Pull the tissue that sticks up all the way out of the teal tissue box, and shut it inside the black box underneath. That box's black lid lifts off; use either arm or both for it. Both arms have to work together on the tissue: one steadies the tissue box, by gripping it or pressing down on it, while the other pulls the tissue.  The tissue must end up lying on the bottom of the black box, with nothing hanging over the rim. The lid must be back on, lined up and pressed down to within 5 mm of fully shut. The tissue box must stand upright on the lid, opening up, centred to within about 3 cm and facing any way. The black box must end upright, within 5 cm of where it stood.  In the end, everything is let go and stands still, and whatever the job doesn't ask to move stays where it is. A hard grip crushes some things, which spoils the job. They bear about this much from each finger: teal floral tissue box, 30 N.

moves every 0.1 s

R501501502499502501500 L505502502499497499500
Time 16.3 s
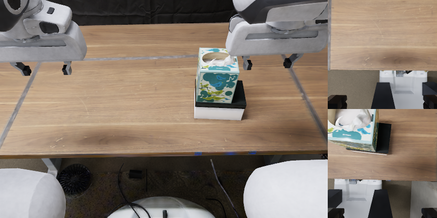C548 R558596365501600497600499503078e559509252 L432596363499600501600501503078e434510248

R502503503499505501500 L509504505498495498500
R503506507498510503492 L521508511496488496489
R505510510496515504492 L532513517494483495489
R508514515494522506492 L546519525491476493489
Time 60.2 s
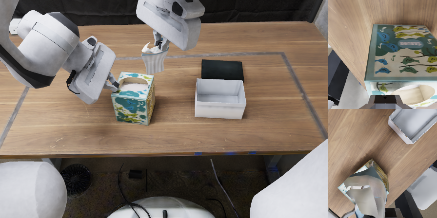C548 R499604397480597489568505426003e550505302 L464636392569571491515498599000e431511317

R560506517508457496497 L527469518498500507500
R559507516508457495497 L536477527498500510500
R559508516508457495497 L541484535499499512500
R559509515508457495497 L544490540500499513500
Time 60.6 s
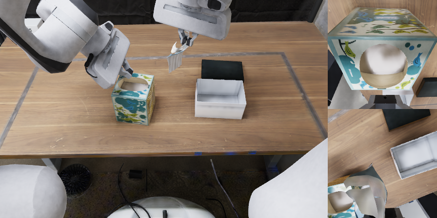C548 R515606402489599491590506457003e552505303 L473631400564576491515499599000e434511317

R557512511508460495497 L543494543499499513500
R556516508508463496497 L542497546499498512500
R552522503508468497497 L541497548499498512500
R550526499507472498497 L540497549500498512500
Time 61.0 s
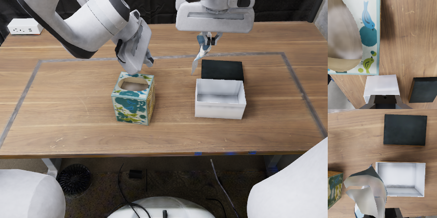C548 R532609406497600494600502493003e554505303 L489630412555583493514499599000e439516324

R543532496506478498497 L539500548500498512500
R536535495506482499497 L536503548500497511500
R524541496505487499497 L531511544499497509500
R514546496504491500497 L526518542499498508500
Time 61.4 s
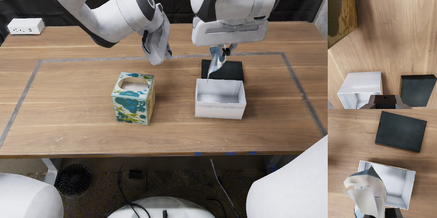C548 R544619405500600498599500511003e555506306 L504633425547588494513499599000e446525335

R506551498503494500497 L523523540499498507500
R501554499502496500497 L521526540500498506500
R499555500502497501497 L521526540500498506500
R497556501502497501497 L522525540500498506500
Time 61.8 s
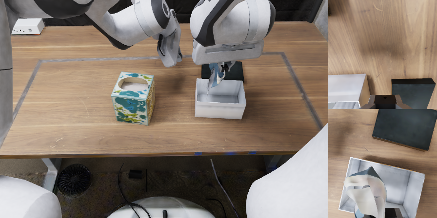C548 R545635405501600498599499514003e554510315 L513644434543590494513500599000e452536344

R498554501502497501497 L523523540500498506500
R500552500502498501497 L524522540500498506500
R505548500503498502497 L523521540500499505500
R510544501503498502497 L521519539500499505500
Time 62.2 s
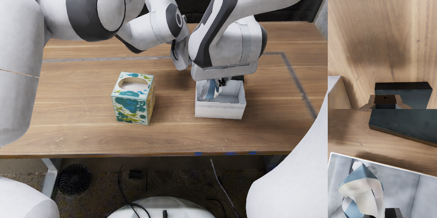C548 R545650404502600498599498515003e552515326 L523654442541591496512499599000e458550350

R515538501503498502497 L515513534499499505500
R518534501502499503497 L509506529499499505500
R517526501502499503514 L502497522498499505500
R514521502502499503505 L496490517498499504500
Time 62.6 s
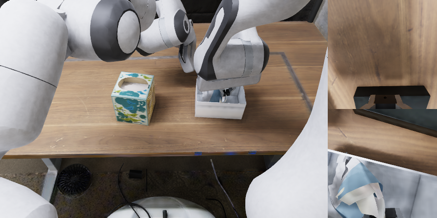C548 R551659403502600498599498515008e552519332 L528661448540591496511499599000e462561353

R508514503503499503512 L492485513498499504500
R503508503503499503505 L490483510499499504500
R500504503503499503519 L489483508499500505500
R499502503503499503510 L490483506498500505500
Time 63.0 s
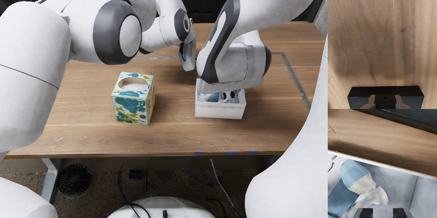C548 R553662404502600498599498515023e553521334 L528660450539592497511499599000e463563354

R499499503503500503511 L491485504498500504500
R499497502503500503505 L494489501
R501488501 L496494498
R501479500 L498497496
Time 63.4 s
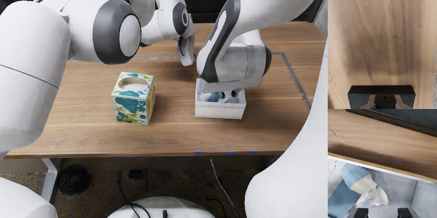C548 R553661405501600499599499515029e554521334 L526657451537593496511500599000e462563354

R502466499 L499499496
R502455497 L499500496
R502456494 L499500497
R503462491 L499500497
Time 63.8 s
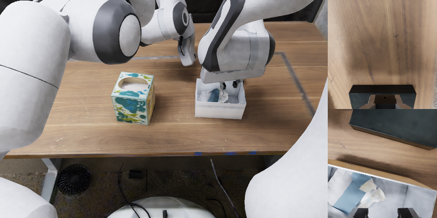C548 R553652407500600501599499515029e554517329 L526657451537593495511501599000e462562354

R503475489 L499500497
R503486488 L499500498
R503493488
R503496489
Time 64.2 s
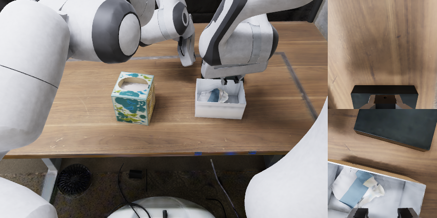C548 R553648407500600501599500515029e555514325 L526657450537593495511501599000e462562354

R503496490
R502495492
R500495494
R499496497
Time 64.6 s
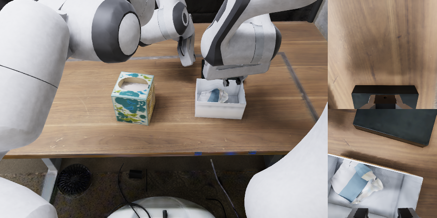C548 R554647404500600500599500516029e555514324 L526657450537593495511501599000e462562354

R498498499
hold
hold
hold
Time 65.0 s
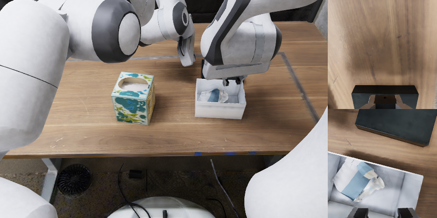C548 R553646404500600501599500516029e555513323 L526657450537593495511501599000e462562354

hold
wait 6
R502501503499504500500
R504501506498508501500
R509501513496519503495 L500502500
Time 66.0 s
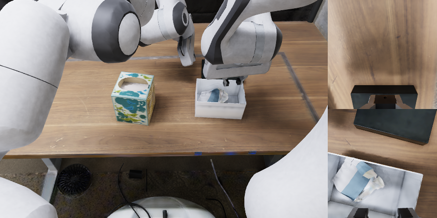C548 R554646404498600499599502511028e556513323 L526657450537593495511501599000e462562354

R513500520495528504495 L500502500
R518500527493539506491 L501503500
R522501532492546506500 L501503500
R525501536491551507490 L501504501
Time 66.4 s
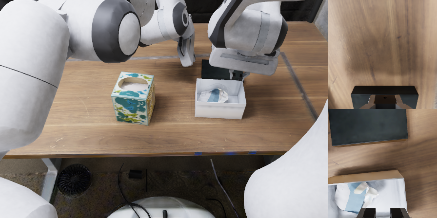C548 R558645408491599495598508480014e557515326 L526657450537593495511501599000e462562354

R526502538490553507500 L501504501
R525503539489554507493 L501505501
R525504539489553507500 L502505501
R526508541489552507500 L502506501
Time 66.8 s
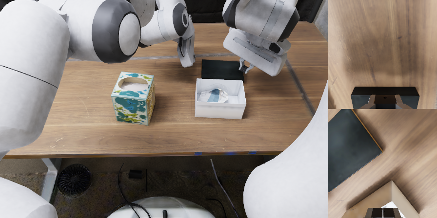C548 R566645419477597494567512427001e560520333 L526658450536593495511501599000e462562354

R528511543490550507505 L502506501
R531517546490548506496 L503511502
R534522548490546506500 L503515502
R533528548490541505500 L505520502
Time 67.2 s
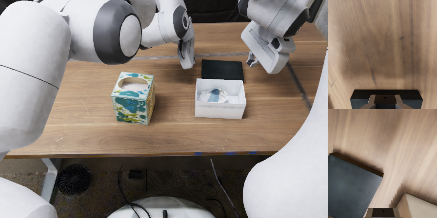C548 R573648429468595499529509405000e564526340 L526660450536593495511501599000e463563354

R532532547491537505500 L507524503
R525536541492530504500 L510524504
R518538535494524503500 L512523505
R509538525495515501500 L512519507
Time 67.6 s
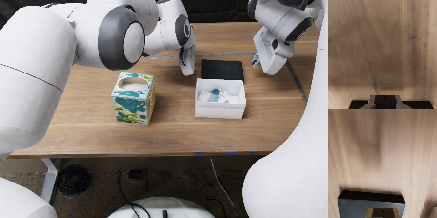C548 R582658440462593504495502400000e568538350 L528667448536593494511502599000e464567354

R502536518497509500500 L512515508
R497530513498505499500 L510511508
R495525511499504498500 L508508508
R495519510500503498500 L506505508
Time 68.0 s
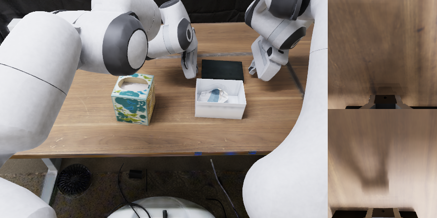C548 R581666441461592503491499400000e569545354 L529670448536593494511502599000e465570355

R495515510500503497500 L504503508
R497511509501503497500 L504502508
R498508509501503497500 L503502507
R500505508501503496500 L503502506
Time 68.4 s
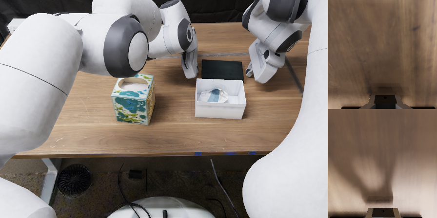C548 R579670442460592503491499400000e568547355 L530670449536593495511501599000e465571355

R501504507501502496500 L503501504
R502503507501502496500 L502500502
R502503507500502496500
R502503507500502496500
